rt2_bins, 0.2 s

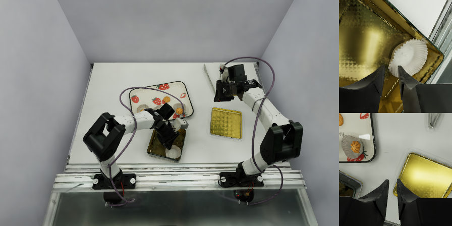R 365 -204 168, 51 26 -82, 16 -97 -21, 14. L 169 43 35, -19 -48 -86, -84 -37 39, 20. Camera -169 45 952, 50 -1 -86, -1 -100 0

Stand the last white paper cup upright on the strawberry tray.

0 128 128 128 128 128 128 210 128 128 128 128 128 128 195
